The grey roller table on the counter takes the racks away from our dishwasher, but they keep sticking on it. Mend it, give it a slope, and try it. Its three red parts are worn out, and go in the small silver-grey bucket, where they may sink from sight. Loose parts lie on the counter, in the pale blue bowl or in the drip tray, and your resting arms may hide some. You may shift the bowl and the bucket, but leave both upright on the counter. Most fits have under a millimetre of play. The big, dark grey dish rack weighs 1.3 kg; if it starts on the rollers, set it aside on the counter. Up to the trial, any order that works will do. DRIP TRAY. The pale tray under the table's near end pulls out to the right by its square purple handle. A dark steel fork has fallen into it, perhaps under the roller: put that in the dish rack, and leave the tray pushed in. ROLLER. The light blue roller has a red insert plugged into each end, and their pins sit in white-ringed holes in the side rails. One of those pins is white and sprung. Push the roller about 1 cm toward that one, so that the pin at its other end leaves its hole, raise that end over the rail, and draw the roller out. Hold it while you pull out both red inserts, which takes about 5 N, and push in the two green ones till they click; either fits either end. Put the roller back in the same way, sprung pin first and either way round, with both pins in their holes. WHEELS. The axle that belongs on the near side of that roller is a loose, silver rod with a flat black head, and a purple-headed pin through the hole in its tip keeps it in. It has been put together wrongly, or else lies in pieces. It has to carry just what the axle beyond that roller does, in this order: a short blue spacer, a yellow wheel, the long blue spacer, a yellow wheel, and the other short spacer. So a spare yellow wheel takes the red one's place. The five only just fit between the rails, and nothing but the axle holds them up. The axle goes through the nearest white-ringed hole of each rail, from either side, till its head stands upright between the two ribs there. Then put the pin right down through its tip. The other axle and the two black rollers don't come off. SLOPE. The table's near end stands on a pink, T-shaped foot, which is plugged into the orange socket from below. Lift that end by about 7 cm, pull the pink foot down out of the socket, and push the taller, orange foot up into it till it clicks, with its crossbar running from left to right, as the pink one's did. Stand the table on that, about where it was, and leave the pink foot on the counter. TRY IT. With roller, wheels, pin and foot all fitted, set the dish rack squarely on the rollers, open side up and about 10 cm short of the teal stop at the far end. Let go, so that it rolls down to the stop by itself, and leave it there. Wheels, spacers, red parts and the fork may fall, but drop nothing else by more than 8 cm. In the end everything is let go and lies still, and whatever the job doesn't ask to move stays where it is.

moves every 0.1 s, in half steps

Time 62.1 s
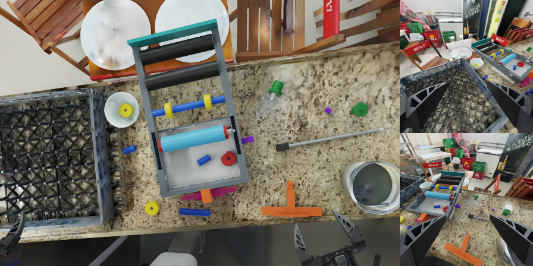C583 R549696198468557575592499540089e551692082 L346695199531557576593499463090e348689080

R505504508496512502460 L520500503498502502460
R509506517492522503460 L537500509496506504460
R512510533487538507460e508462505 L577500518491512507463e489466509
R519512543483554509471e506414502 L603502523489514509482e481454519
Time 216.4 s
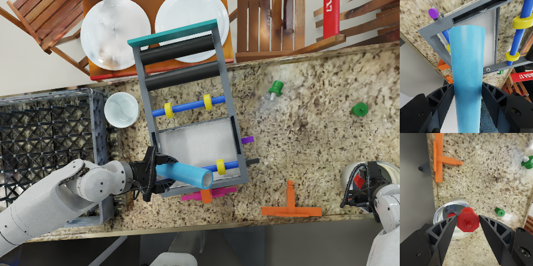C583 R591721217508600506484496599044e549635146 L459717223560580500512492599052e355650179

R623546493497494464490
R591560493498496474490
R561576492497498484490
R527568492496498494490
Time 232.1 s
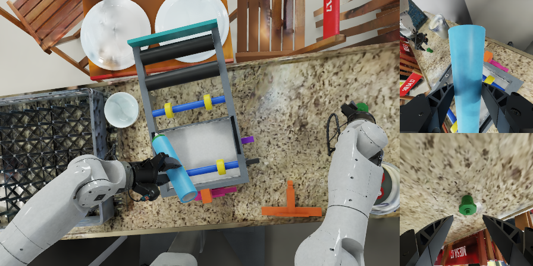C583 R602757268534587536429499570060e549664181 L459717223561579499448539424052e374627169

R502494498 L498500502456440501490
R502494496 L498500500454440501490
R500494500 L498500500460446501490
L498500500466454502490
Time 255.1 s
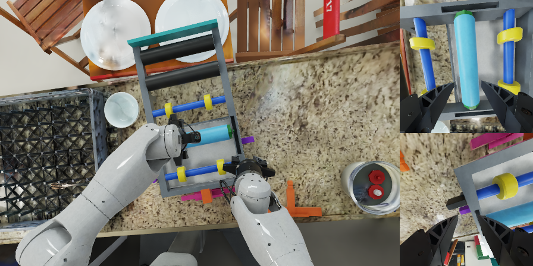C583 R511744233499595532402493518041e541632158 L456741245507600501511500401067e408641188

R554500472481572511500 L367460486500514504500
R552498474483570511500 L369462486500512502500
R552500472483572511500 L371462485500512500500
R552502472481572511500e494496500 L369464484500512502500
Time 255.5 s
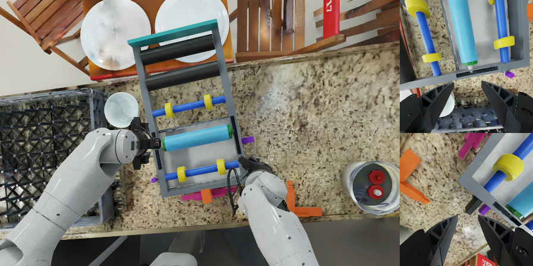C583 R521744227504598518426491567041e540631157 L429734242504600500500500400067e392632180

R550504472483572509500e494496504 L369464484500514502500
R552506472484574505500 L371464487500514500500
R547512465484574505500 L371464485500512500500
R542516467486574503500 L369466484500512502500
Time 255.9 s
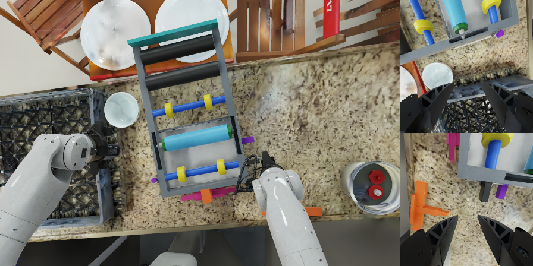C583 R531745221506600504473497596041e540631158 L402727239503600499488500401067e378628171

R539520465488574499500 L371466485502512502500
R537522465488574497500 L371466485502512500500
R531524464488574495500 L383468485500510500500e437508459
R529526466488574493500 L392472490500508500500
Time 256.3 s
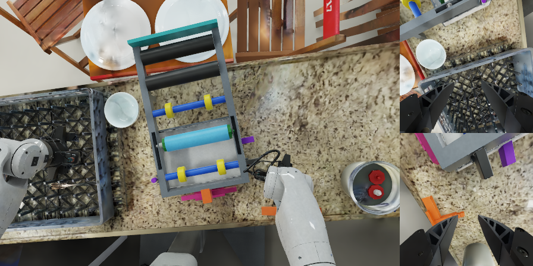C583 R538749214508599493529505596041e541634161 L376721236501600499479500402067e367628163

R524528468489572491500 L426480493500508500500
R524530468489574489500 L450486494
R520532467489574489500 L480492499
R518532467489572489500 L492496499
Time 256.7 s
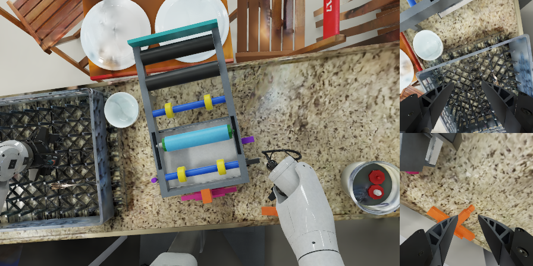C583 R543755208509598480576506565041e543638165 L367719236501600500477500403067e362629161

R518530469489572489500e490514531
R518530469489572489500e471504540
R528528468487564485500 Le512492499
R524528470489558487500 Le512492499
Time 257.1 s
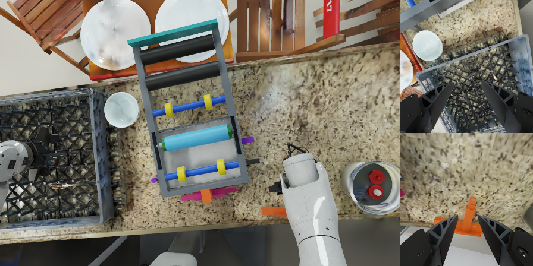C583 R546761202503595469598503519041e539640171 L367719235501600499477499403067e363628161

R518520477493540491500e453498539
R515512483494524494500e447494538
R513504491498512496500
R506502494
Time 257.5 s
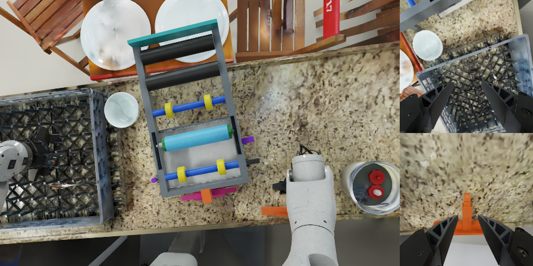C583 R548763200502594467600500503041e533640177 L367719235501600499477499403067e363628161

hold
hold
hold
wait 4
R500514498496500500500
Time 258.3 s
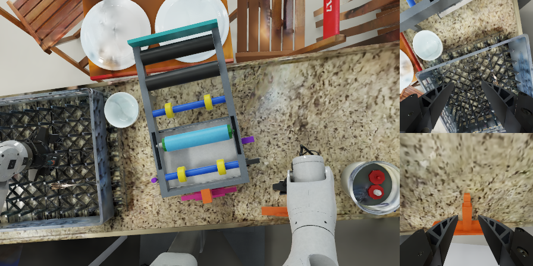C583 R548763199501594466600500503041e533641178 L367719235501600499477499403067e364628161

R498528494492500499500
R499540492488500499500e466534552
R500544494488500499500e458542559
R506538494488498497500
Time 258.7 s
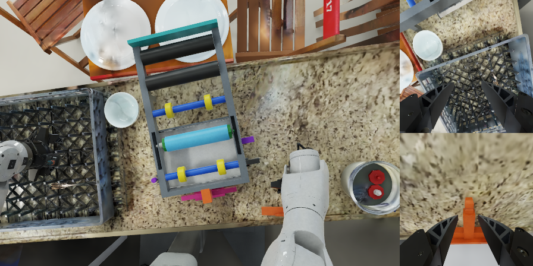C583 R548771198501591460600500502041e528647185 L367719235501600499477499403067e364628161

R504530494490498499500
R500516498
R500506500e481506513
Re481500509
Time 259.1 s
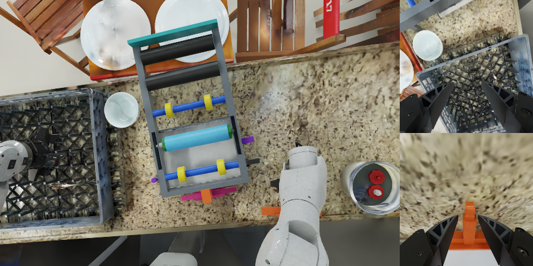C583 R548774198500590457600501503041e527650189 L367719235501600499477499403067e364628161

R504500500
hold
hold
R500500500500500498460
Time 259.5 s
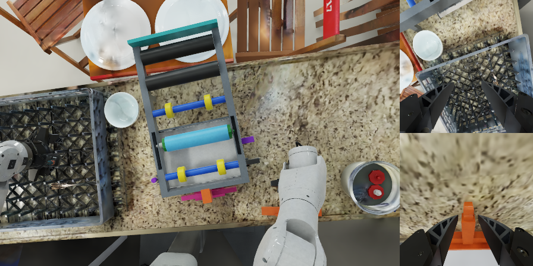C583 R548774198501590457600500503034e526650189 L367719235501600499477499403067e364628161

R500500500500500500460
R500500498500500500473
R500500498500500500477e481500507
R500500500500500500477e481500507
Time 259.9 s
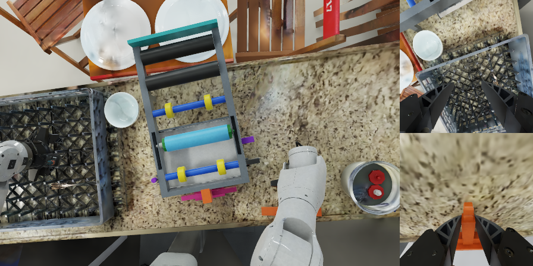C583 R548774198501590457600500503024e524650190 L367719235501600499477499403067e364628161

R502500498500500498477
hold
hold
hold
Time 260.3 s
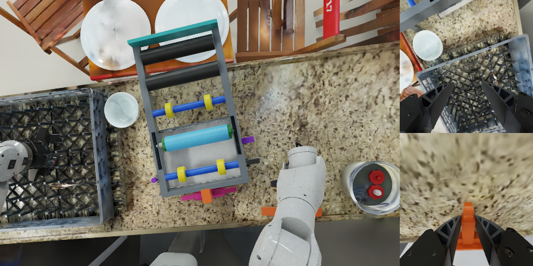C583 R548774198502590457600500503024e524650190 L367719235501600499477499403067e364628161

hold
hold
hold
R498480502506500500490
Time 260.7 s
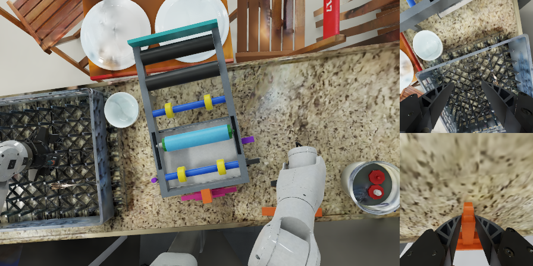C583 R548773197502590457600500503024e523649189 L367719235501600499477499403067e364628161

R500460502512500501490
R489426519525492508490
R476402532535484517490e490404417
R456394549542476527490e501410402
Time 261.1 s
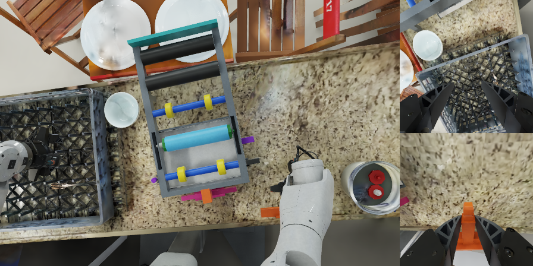C583 R544758202496597476599508513024e523635176 L367719235501600499477499403067e364628161

R452396555542470531490
R444398560544468535490
R441400562546468535490
R428406555544468535490
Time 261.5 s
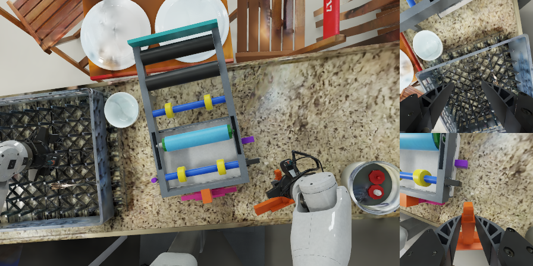C583 R532737214474596503588523541024e528625157 L367719235501600499477500403067e364628161

R416412548544468535490
R397428535542470533490
R386442524538474529490
R375462507532478526490e536510450
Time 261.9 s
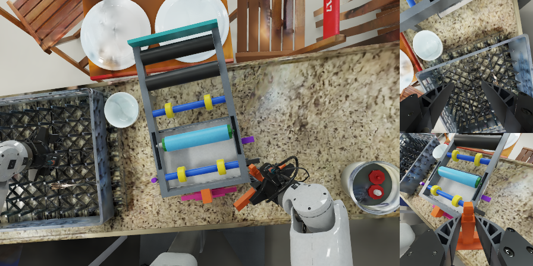C583 R511724221451584522572525564024e534624144 L367719235501600499477500403067e364628161

R372474497528480522490e535514460
R364482490526480522490
R365484488526480522490
R367486484527482520490
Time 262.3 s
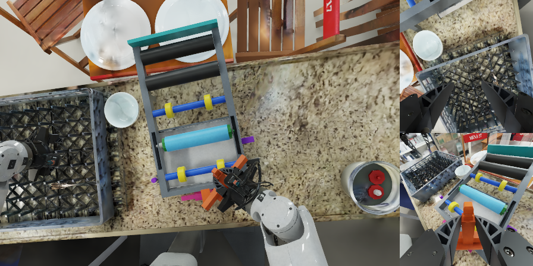C583 R484721220436570530559521578024e540626141 L367719235501600499477500403067e364628161

R367484484527482520490
R367486482525480520490
R369488484525480520490e518524553
R369490482525482520490e507524569
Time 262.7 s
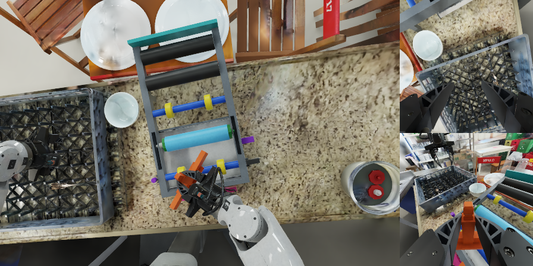C583 R458718218423554534547511588024e541629149 L367719235501600499477500403067e364628161

R367488480522482522490
R370502474521482518490
R372512469519482515490
R377532455513486511490
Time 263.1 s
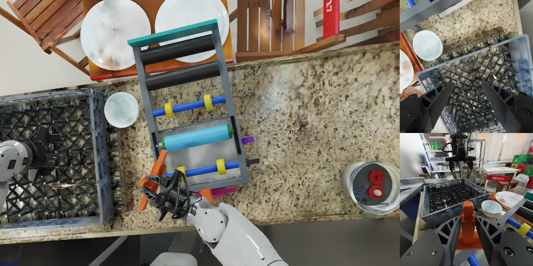C583 R432718214414538533537502593024e533633168 L367719235501600499477500403067e364628161

R383544449511490509490
R394562438506490504490
R405574433500492500490
R413578434
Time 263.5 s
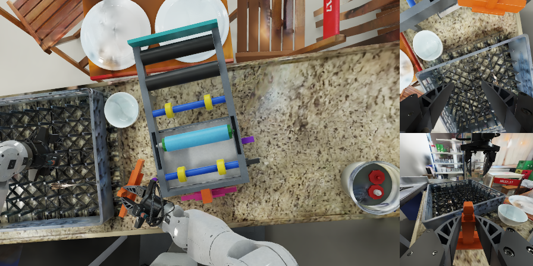C583 R411731203412534532533499594024e510641186 L367719235501600499477500403067e364628161

R415578434
R439578451e414582554
R462576469e449588546
R485560491
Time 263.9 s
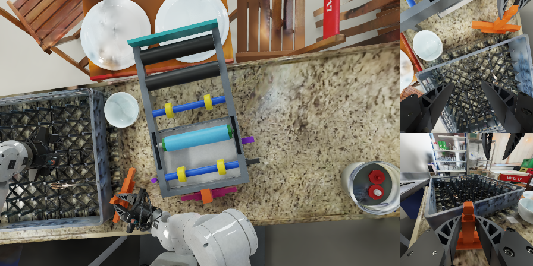C583 R401747195411535530531499595024e494654196 L367719235501600499477500403067e364628161

R494544498
R500520504e503530512
R500506502e511518509
R500496506
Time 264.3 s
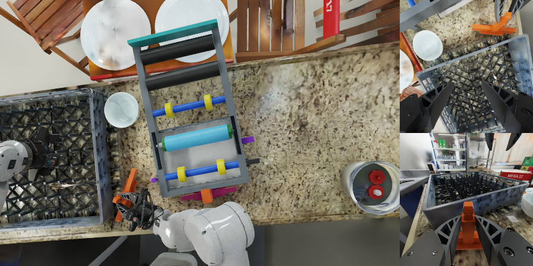C583 R401751195411535530531499595024e493660199 L367719235501600499477500403067e364628161

R498496502
R498496502
R498496502
R498496502
hold
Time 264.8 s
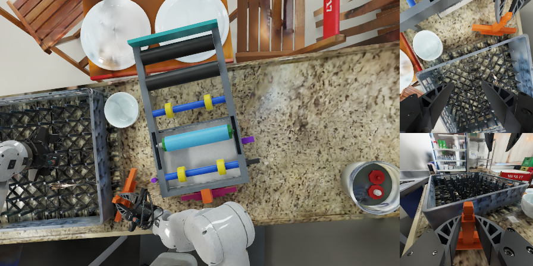C583 R400751195411535530531500595024e493660199 L367719235501600499477500403067e364628161

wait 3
R502512502
R504522502
R506532498500500500490
R504530496e503538512
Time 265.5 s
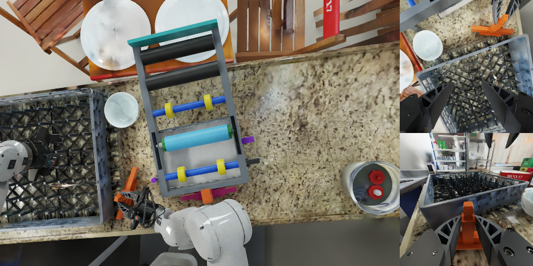C583 R401755195411534530531499595024e492663200 L367719235501600499477500403067e364628161

R504520496e507528511
R504508500
hold
hold
hold
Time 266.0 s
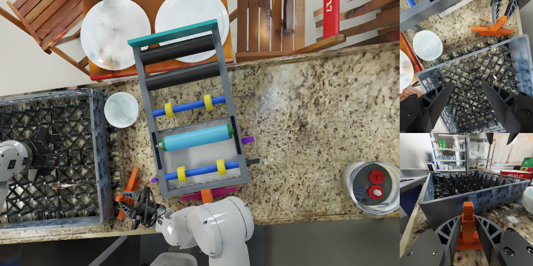C583 R401756195411534530532499595024e493666201 L367719235501600499477500403067e364628161

R500502500500500500519 L500500500500502500475
R500502500500500500519 L500500500500502500475
R508484497500500500515 L519506489500508500486
R519466491 L536510481500514500500
